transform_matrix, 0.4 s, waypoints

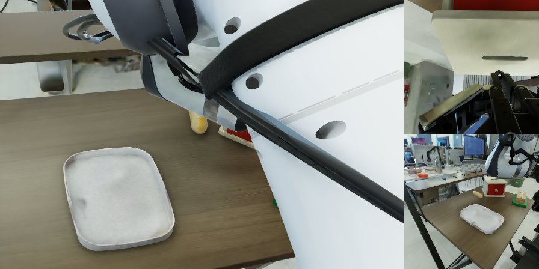R 726 -162 146, 62 -47 -63, 59 81 -2, 11. Camera -97 213 690, 74 -22 -63, -17 -98 15
matrix: -0.514 0.592 0.621 0.726 0.361 0.806 -0.470 -0.162 -0.778 -0.018 -0.628 0.146; gripper: 0.011

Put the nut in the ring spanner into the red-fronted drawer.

matrix: -0.501 0.591 0.632 0.734 0.363 0.806 -0.467 -0.157 -0.786 -0.005 -0.619 0.144; gripper: 0.000
